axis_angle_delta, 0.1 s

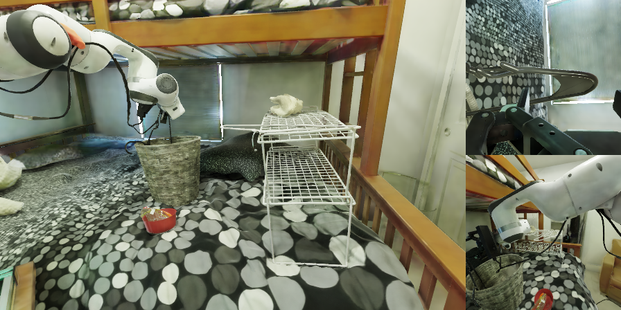R 664 633 370, 30 89 -35, 35 24 90, 88. Camera 233 -487 499, 57 77 -30, 80 -60 -2

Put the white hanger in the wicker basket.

position: 0.0 -0.2 0.1; rotation: -0.29 -0.61 0.74 0.1; gripper: 8.9
